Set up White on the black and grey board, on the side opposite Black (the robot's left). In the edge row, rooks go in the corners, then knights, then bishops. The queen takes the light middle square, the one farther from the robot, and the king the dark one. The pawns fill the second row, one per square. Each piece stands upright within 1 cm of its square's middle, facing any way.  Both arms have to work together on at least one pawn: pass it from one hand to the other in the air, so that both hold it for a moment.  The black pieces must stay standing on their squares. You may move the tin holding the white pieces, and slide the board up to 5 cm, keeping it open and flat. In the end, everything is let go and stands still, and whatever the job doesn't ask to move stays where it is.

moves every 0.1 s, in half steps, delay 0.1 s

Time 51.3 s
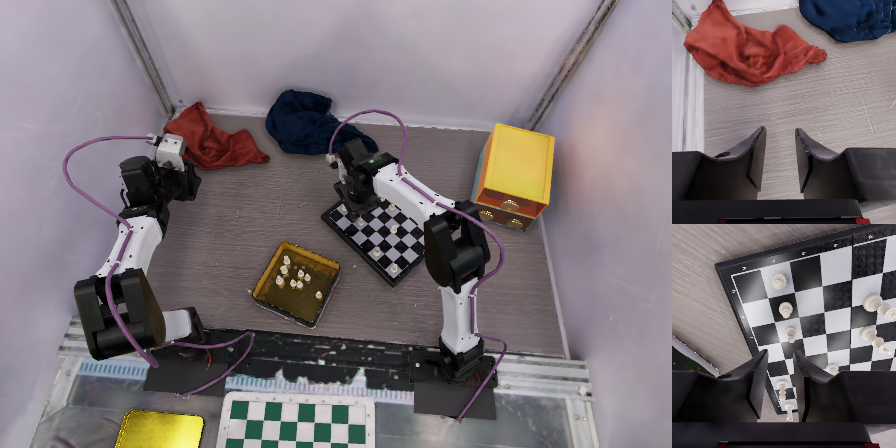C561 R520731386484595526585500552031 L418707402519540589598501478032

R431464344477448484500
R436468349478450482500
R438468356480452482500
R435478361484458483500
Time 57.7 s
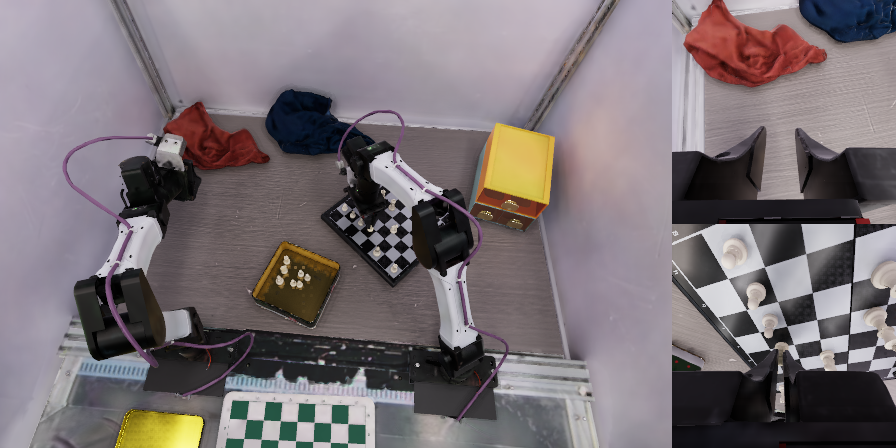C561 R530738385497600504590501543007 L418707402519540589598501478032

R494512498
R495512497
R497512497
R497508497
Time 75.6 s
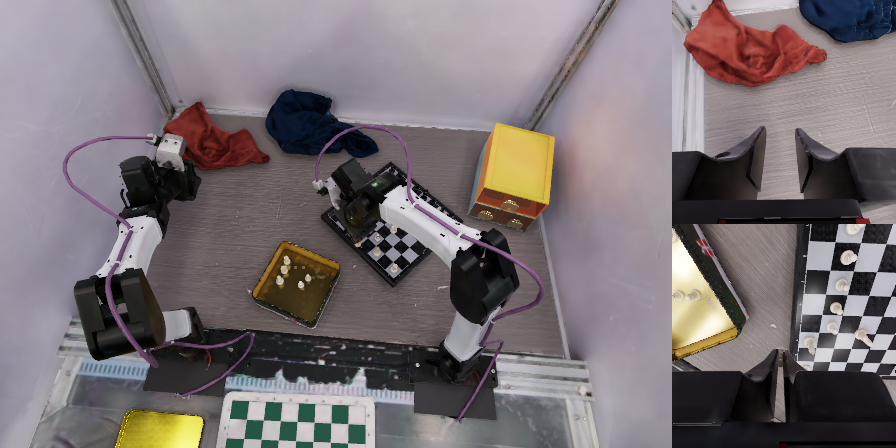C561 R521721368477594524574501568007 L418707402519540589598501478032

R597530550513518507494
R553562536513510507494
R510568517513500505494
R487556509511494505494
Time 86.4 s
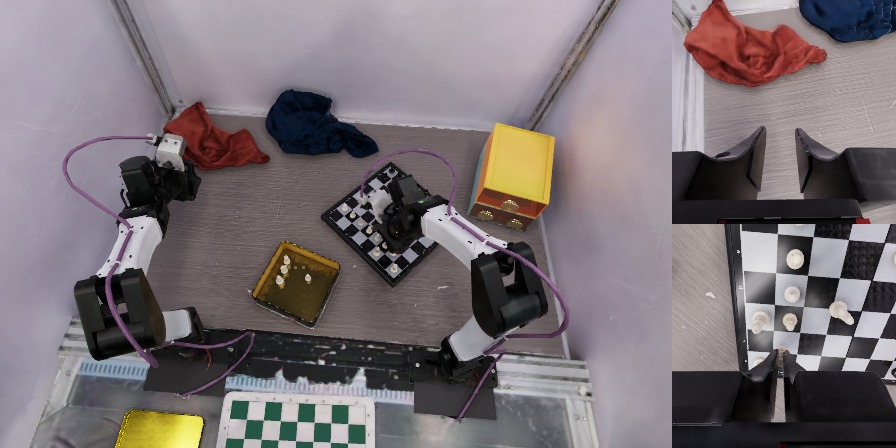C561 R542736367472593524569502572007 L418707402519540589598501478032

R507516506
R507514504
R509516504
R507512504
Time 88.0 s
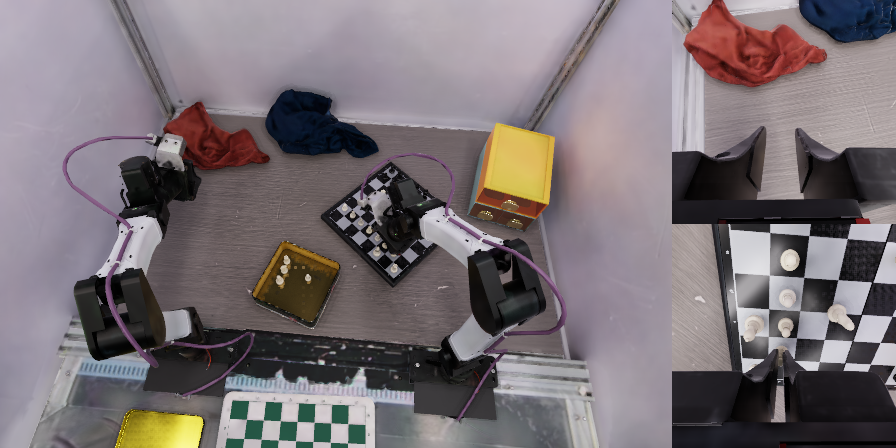C561 R543739367473593526570500572007 L418707402519540589598501478032

R500500500498500499522
R500500500500500500522
R500500500500500500519
hold
hold
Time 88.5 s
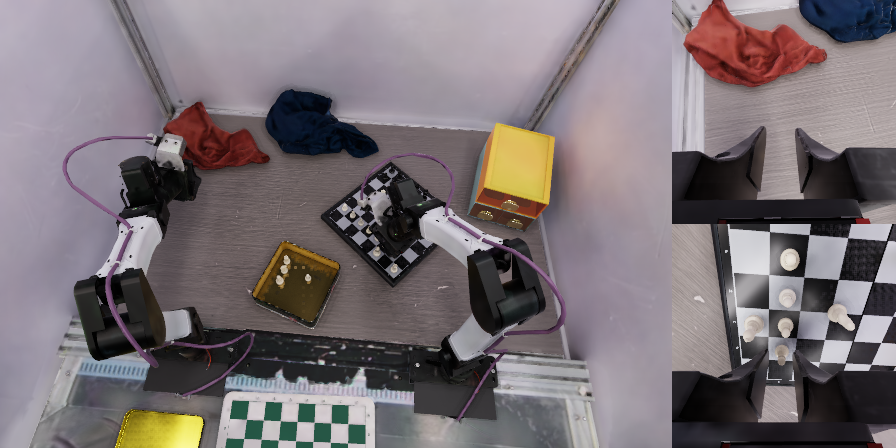C561 R543739367473593525570500572028 L418707402519540589598501478032

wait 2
R500482500
R500466500
R484432490498500499500
R470400482496500499500
R419396477502492501512
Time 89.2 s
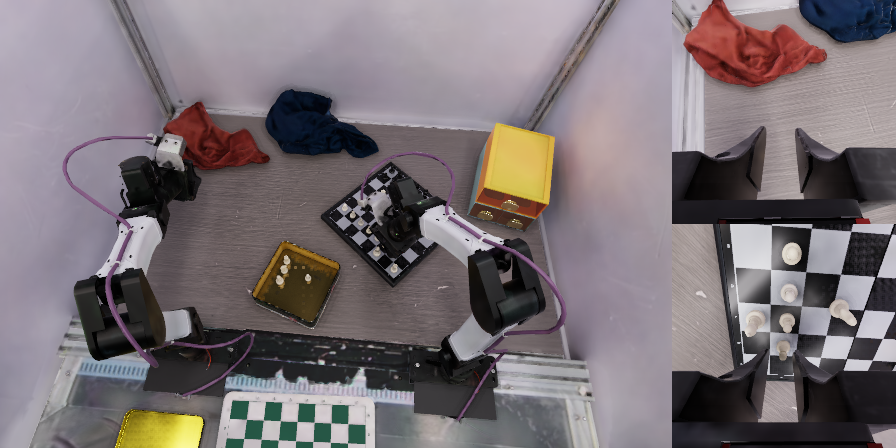C561 R543737367475594523570501572028 L418707402519540589598501478032

R378410462503486503512
R351446445501480502509
R346470439498480501500
R351488447496482499500
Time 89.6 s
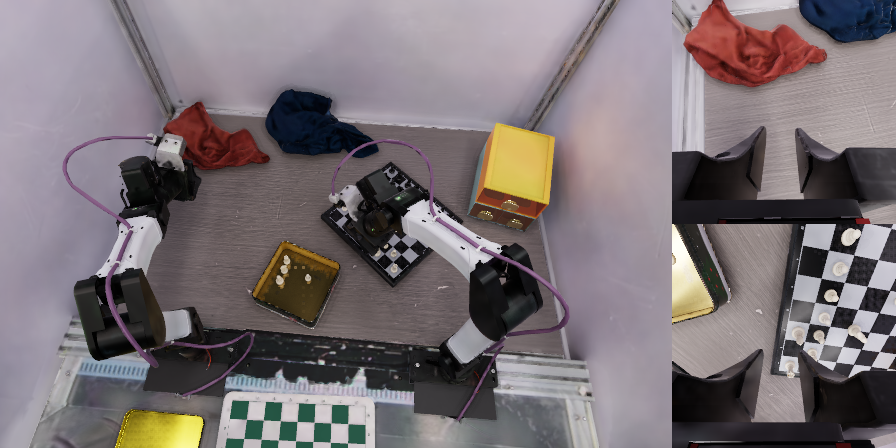C561 R524725362470592524561499580039 L418707402519540589598501478032

R352496451496482499500
R351500455498484499500
R348500458501486502500
R378520470503492505500
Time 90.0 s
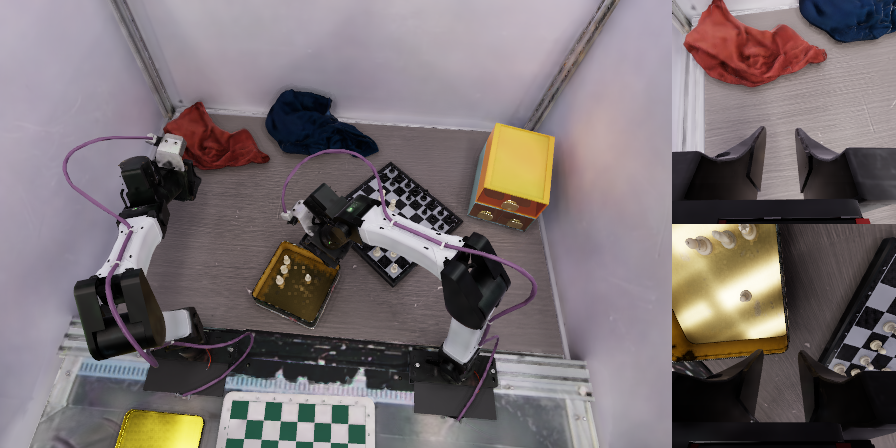C561 R500726354468593518549500587039 L418707402519540589598501478032

R410542479503496505500
R454552492
R475552502503504503500
R487548501
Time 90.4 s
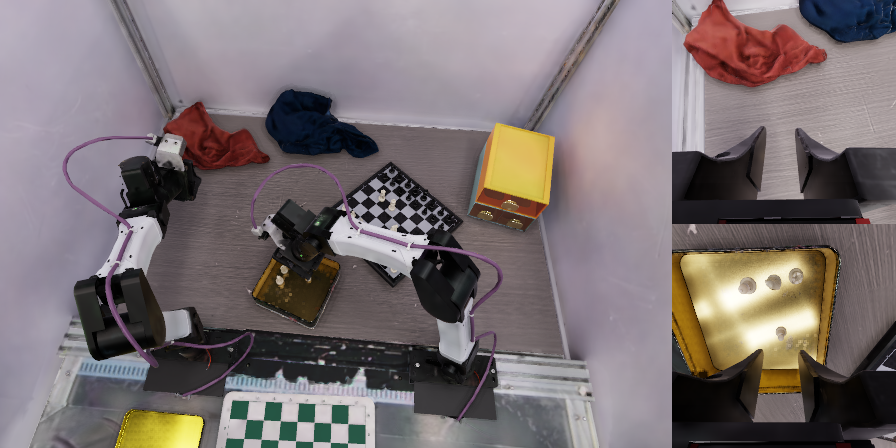C561 R487732350466593516544500590039 L418707402519540589598501478032

R492544500
R492536500
R494530500499502502500
R494526500
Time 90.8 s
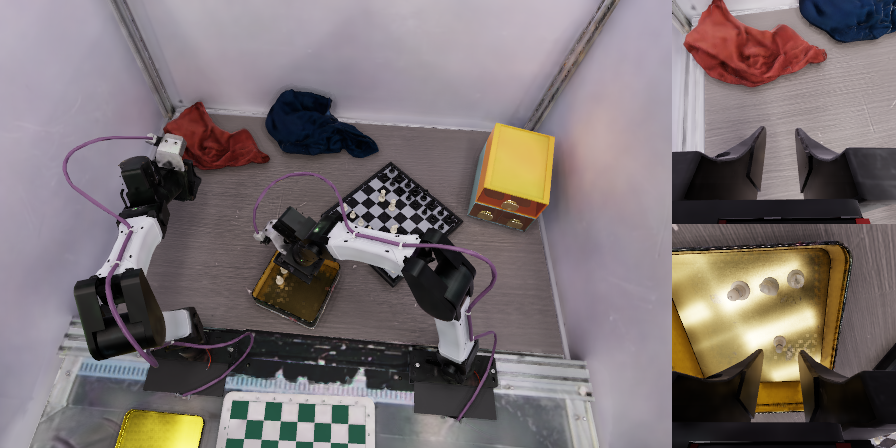C561 R487738350467593517545500589039 L418707402519540589598501478032

R494526498
R495522495
R496516493
R495510495
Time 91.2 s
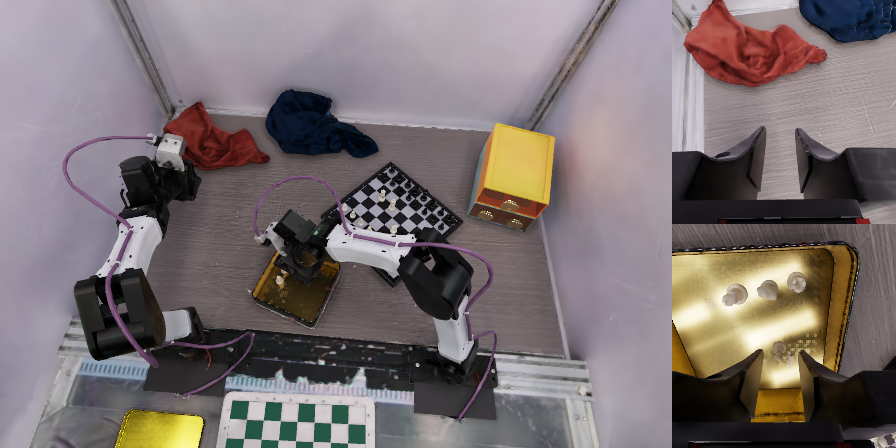C561 R487741351467593517545500589039 L418707402519540589598501478032

R495508495
R497506495
R499506496
R499504496
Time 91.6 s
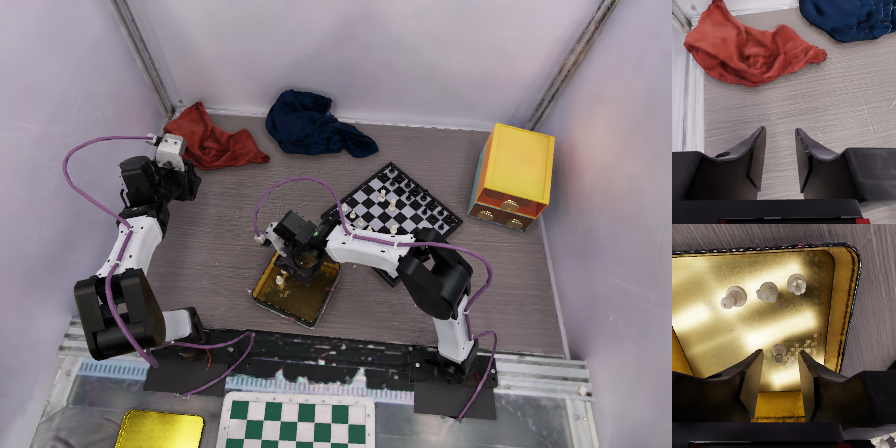C561 R487742351466593517545500589039 L418707402519540589598501478032

hold
hold
hold
hold
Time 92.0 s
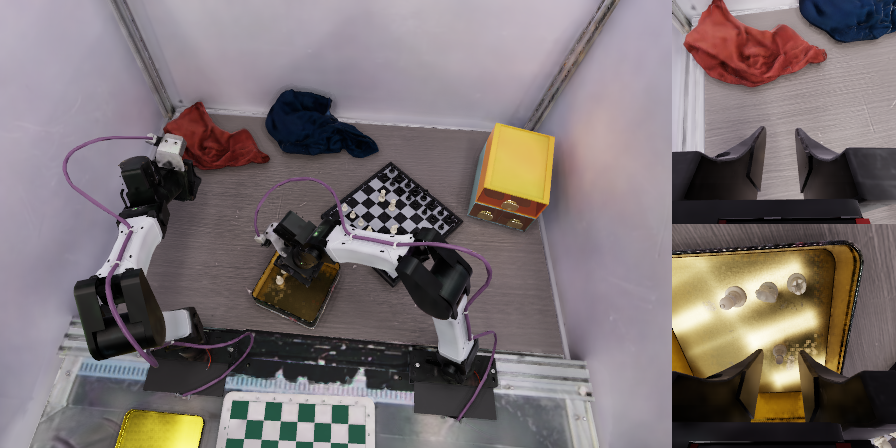C561 R487742351466593517546500589039 L418707402519540589598501478032

R501500498501500498460
R501500498501500498460
R501500498501500498474
R500498500501500498494
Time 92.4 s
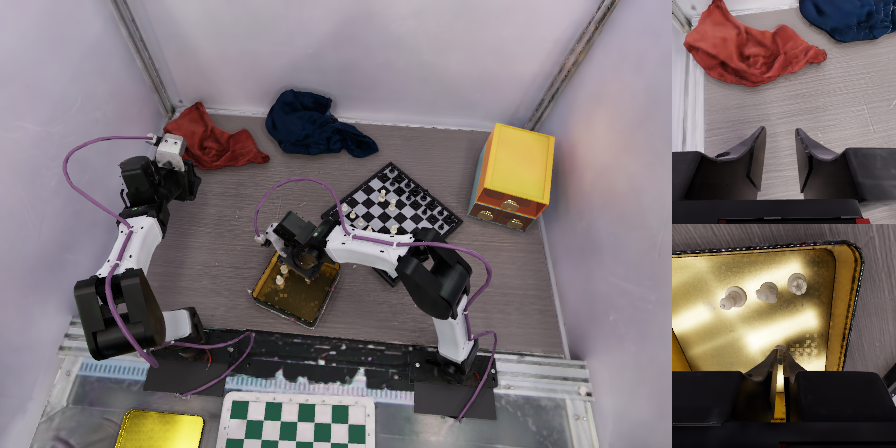C561 R487742350467593517546500589007 L418707402519540589598501478032

R500498500501500498494
R500498500501500498494
R500482500
R500466500
R511430497497502497494
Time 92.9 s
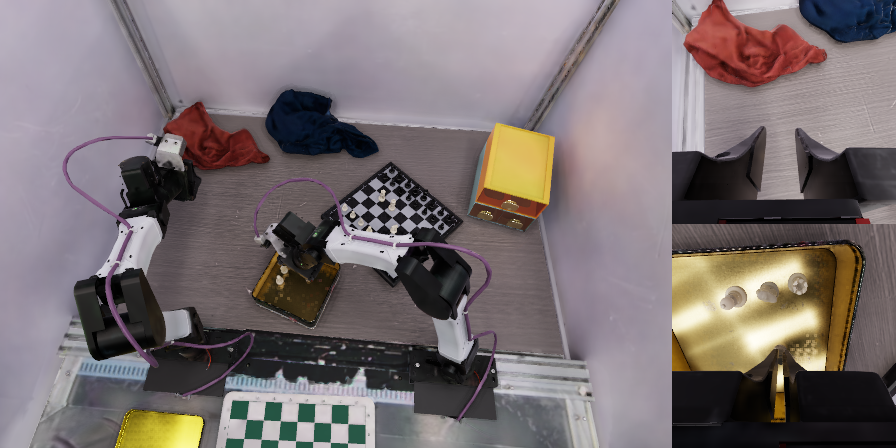C561 R487742350467593517546500589007 L418707402519540589598501478032

R519394497497504495494
R549374509500510500494
R582362517503516505494
R623384526504522507494
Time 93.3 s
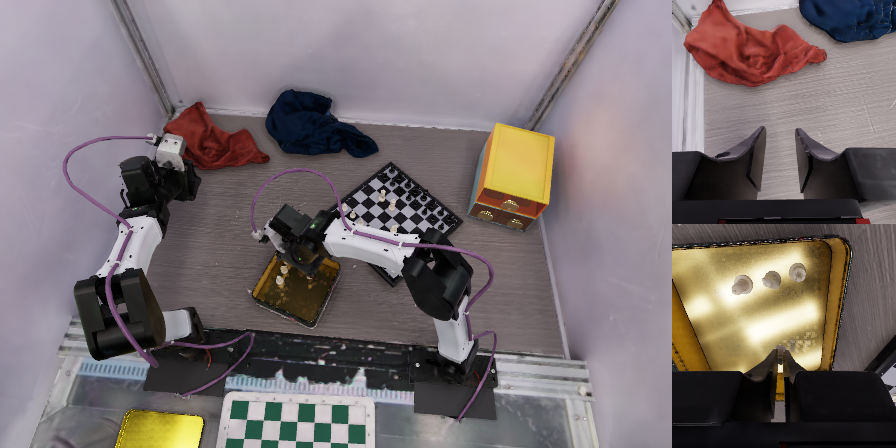C561 R489733349471595515547501588007 L418707402519540589598501478032

R648414536506526508494
R666458531503526503494
R666486521499520498494
R660492521500516500494
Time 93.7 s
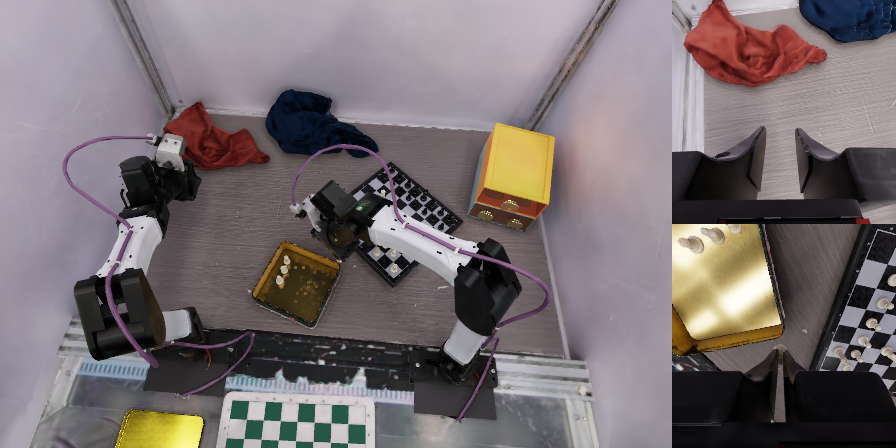C561 R511722355471593522561500579007 L418707402519540589598501478032

R654486526503514503494
R650494529507512504494
R643506531509510504494
R608538522507504504494
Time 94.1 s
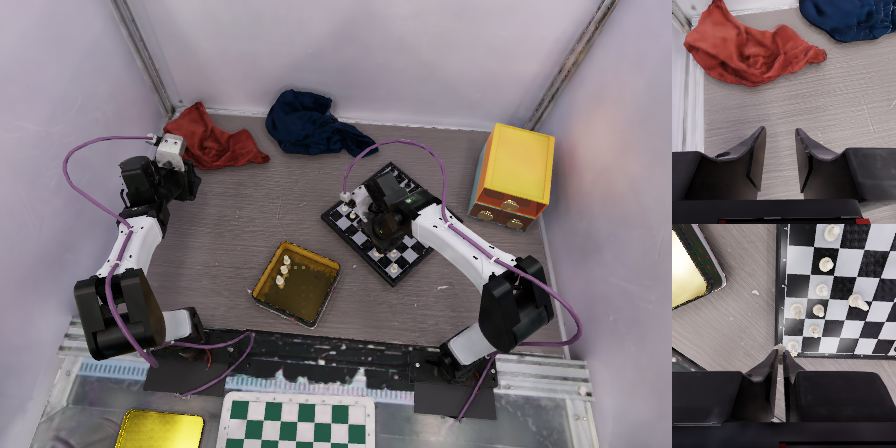C561 R536723360476594525572499569007 L418707402519540589598501478032

R574560519507498504494
R531556514509492506494
R507544514511490507494
R495528517511492507494
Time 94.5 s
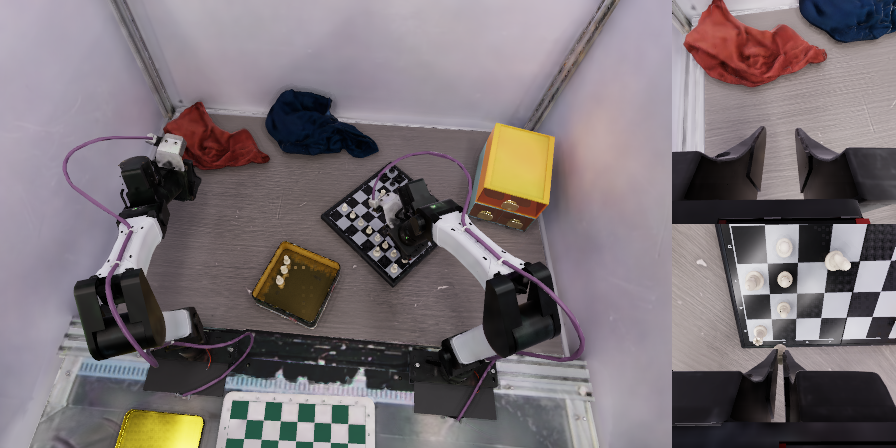C561 R549732360479595524575500566007 L418707402519540589598501478032

R497526518509494506494
R498520514505496505494
R499518510505496505494
R500512508505496505494
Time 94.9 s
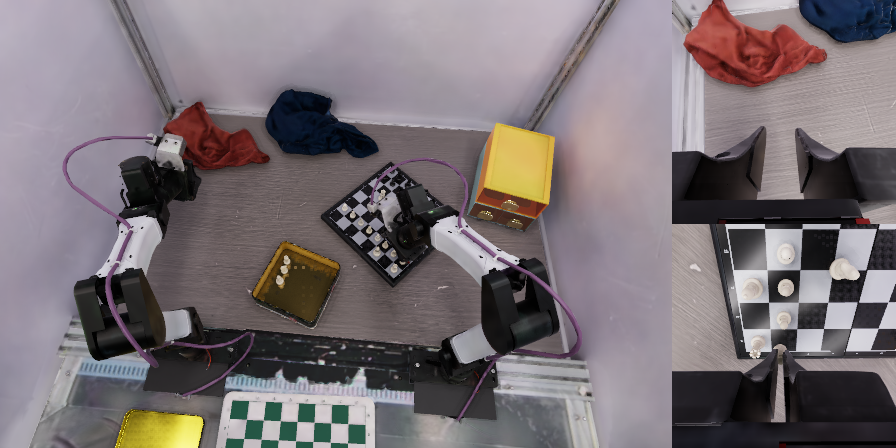C561 R549736361477594526574500567007 L418707402519540589598501478032

R502510507505496503494
R502508507503496503494
R503508505
R503506505
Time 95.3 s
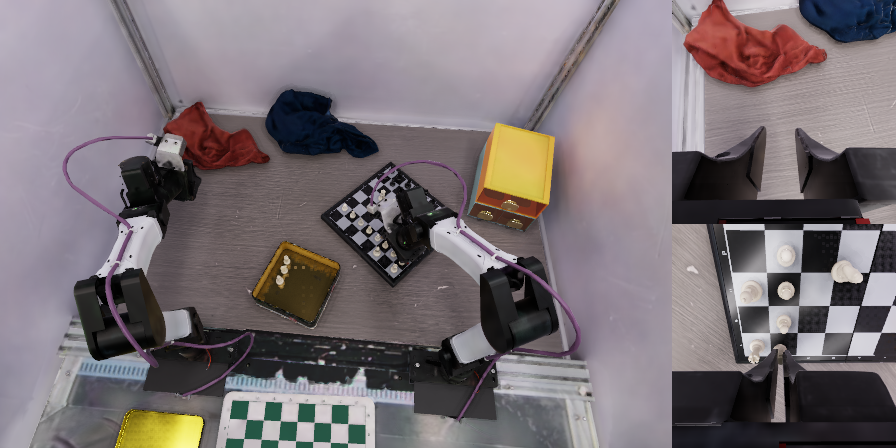C561 R548738361477594526574499567007 L418707402519540589598501478032

R503504503
R503502505
R503502505
R503502503
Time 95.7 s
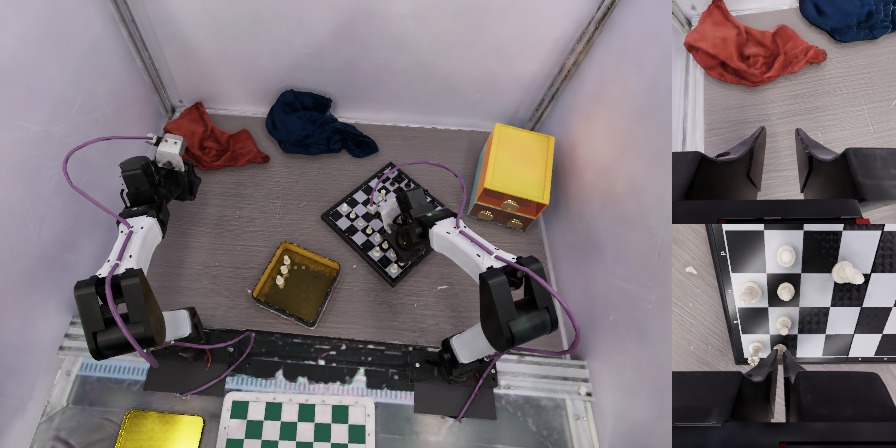C561 R548738361477594526574499567007 L418707402519540589598501478032

R503502503
hold
hold
hold
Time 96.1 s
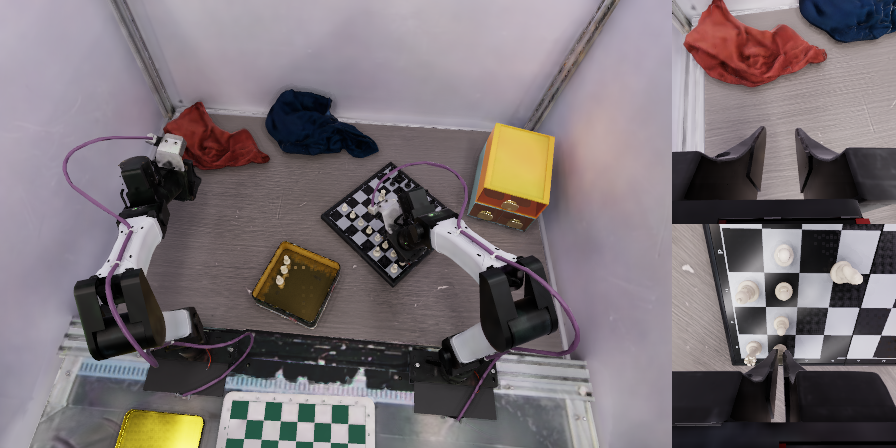C561 R549739361476593527573499568007 L418707402519540589598501478032

hold
hold
hold
R501498498500502500518
R501498498500502500518
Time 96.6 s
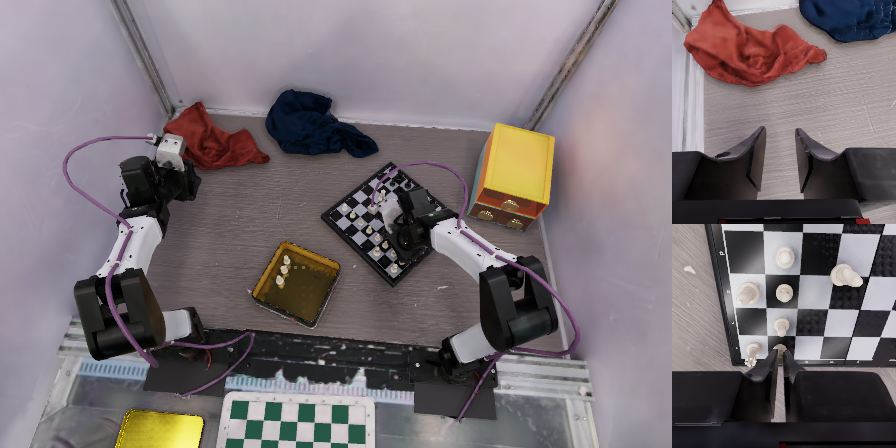C561 R549739362475593527573500569007 L418707402519540589598501478032

R500498500500502500516
hold
hold
hold
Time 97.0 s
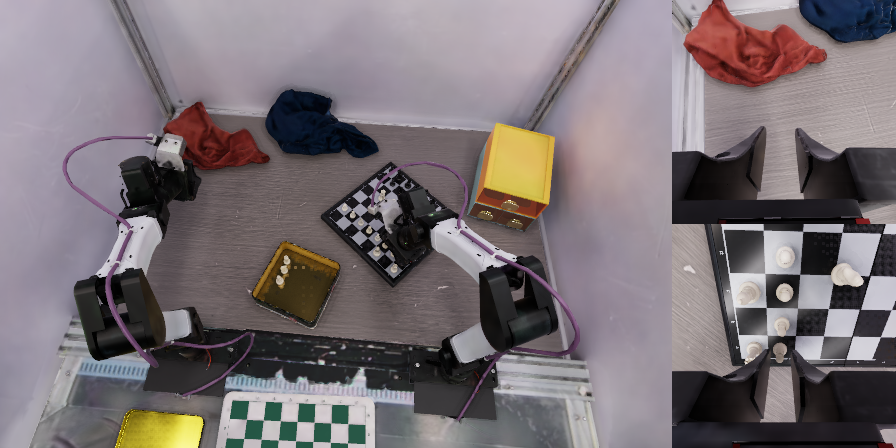C561 R549739361475593527573500569024 L418707402519540589598501478032

hold
R500482500
R500466500
R496440514498480499500
R492412531498458499500
R483418572501432502516
R480452592499414502516
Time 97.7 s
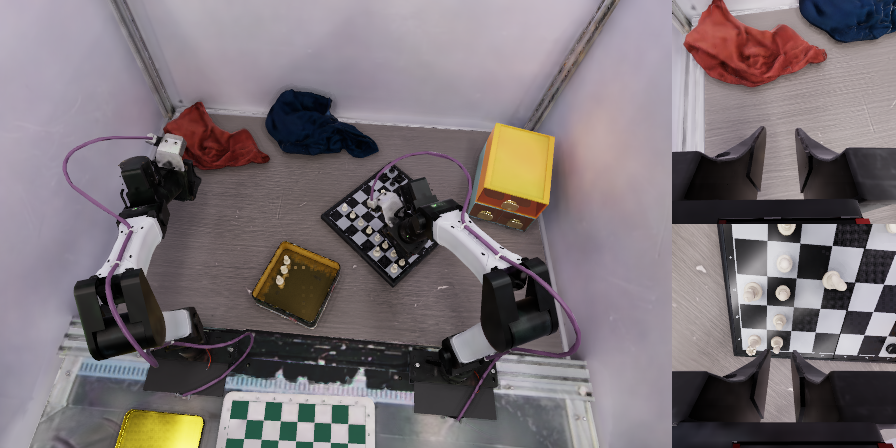C561 R548730365473593526567499574026 L418707402519540589598501478032

R483500591494424498512
R484522587492442498500
R485532558496464499500
R486534540499480502500
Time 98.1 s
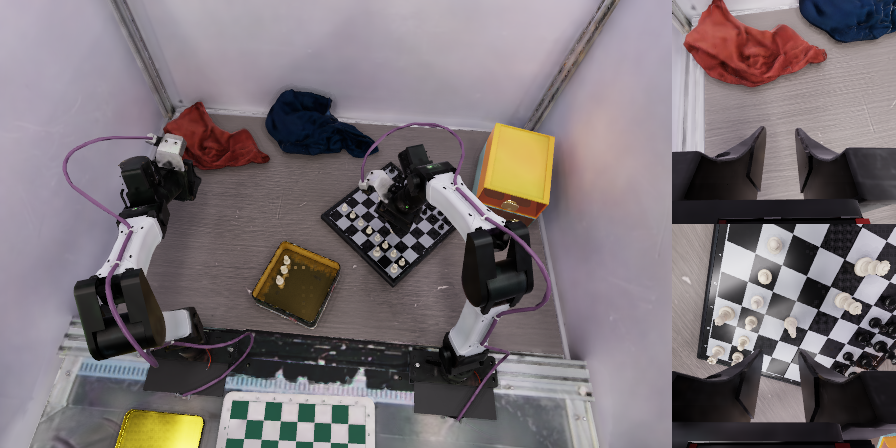C561 R546729381467593516542499591040 L418707402519540589598501478032

R490536514499488502500
R492536508501492502500
R495536505499492502500
R496540499498494501500
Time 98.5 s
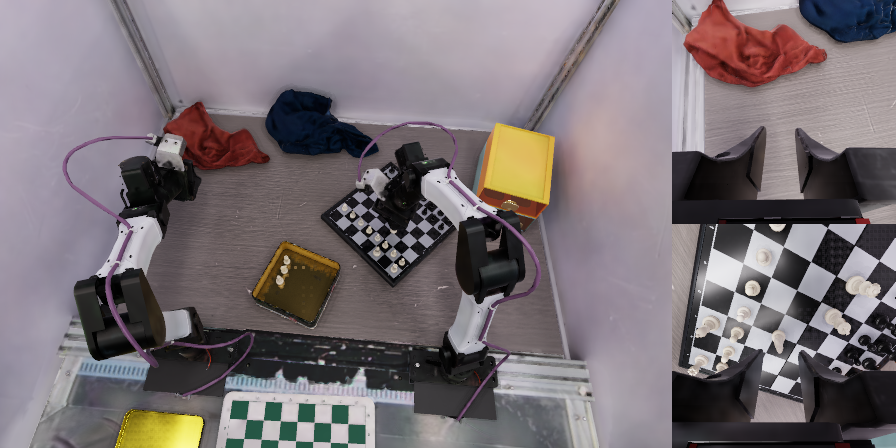C561 R545733384467593515538498592040 L418707402519540589598501478032

R494536498496494501500
R495536497496496501500
R497530495496496501500
R497524495496496501500
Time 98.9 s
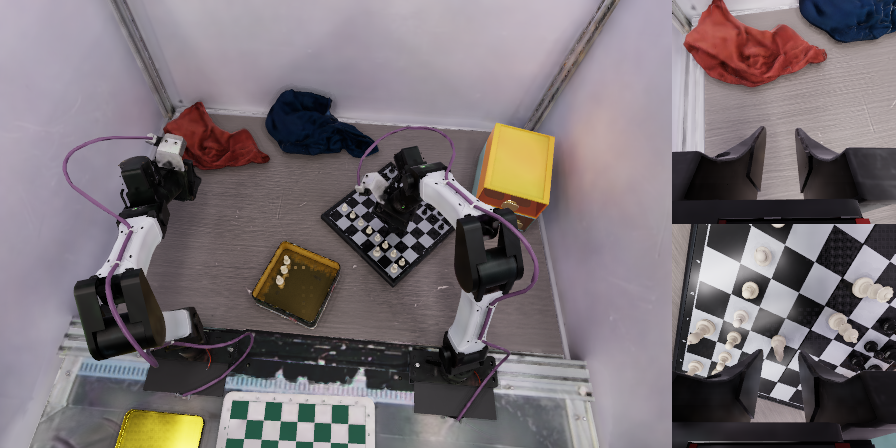C561 R545736384467593515538499593040 L418707402519540589598501478032

R497518497498496501500
R497514497498496501500
R495514497496496501500
R495514495496494501500
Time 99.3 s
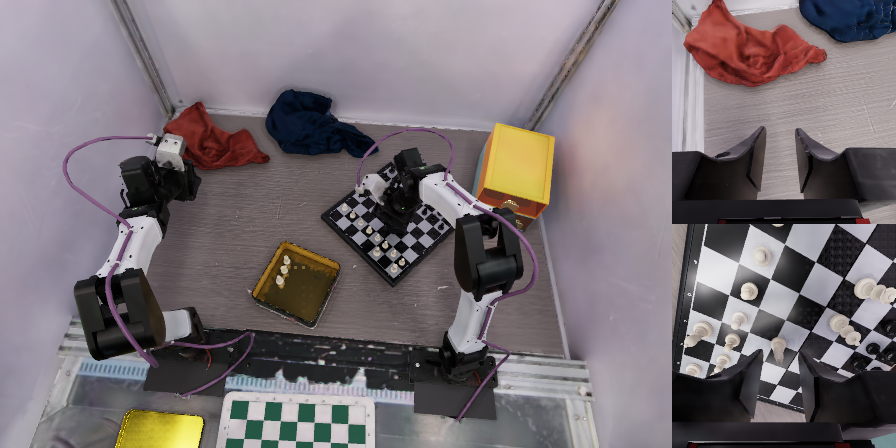C561 R545737384467593515538498593040 L418707402519540589598501478032

R497514495496496501500
R497508497
R497502497
hold
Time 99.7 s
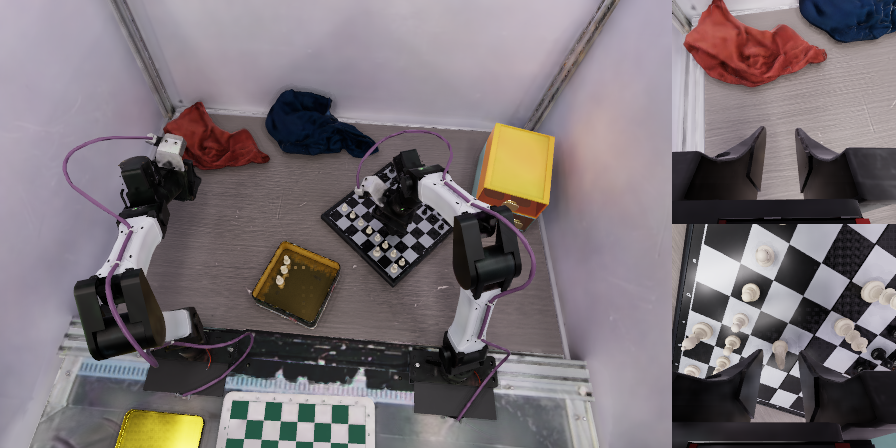C561 R545739384466593513536500593040 L418707402519540589598501478032

hold
hold
R501500498500500500460
R501500498500500500460
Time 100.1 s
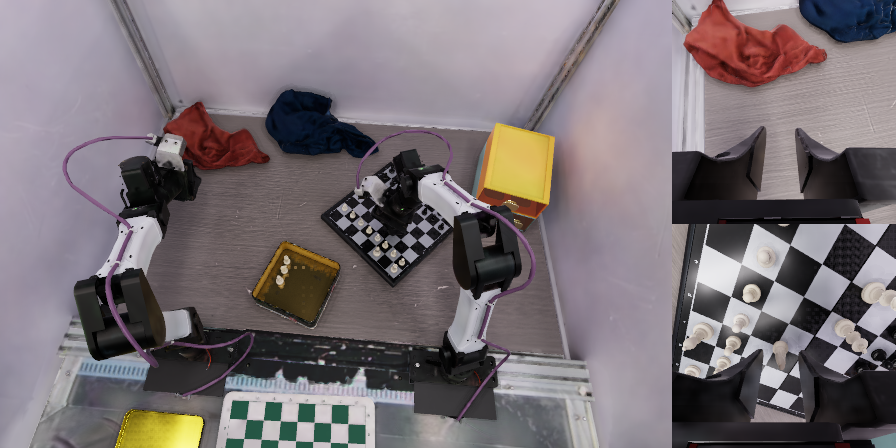C561 R545739384466593513536500593033 L418707402519540589598501478032

R501500498500500500474
R501500498500500500492
R500500500500500500492
R500498500500500500492
R500480500
R501460498
R497424481500524500492
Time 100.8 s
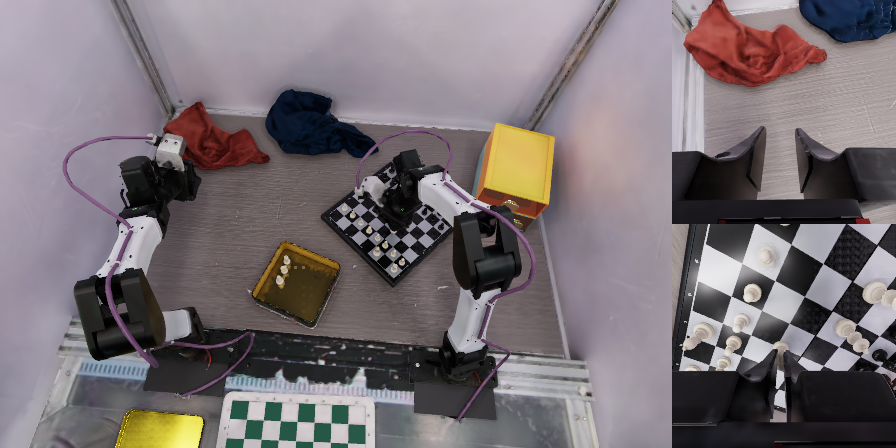C561 R545739384466593512536501593009 L418707402519540589598501478032

R493390465498550499492
R478388441506580502492
R465400421512598503492
R461460403512586503492
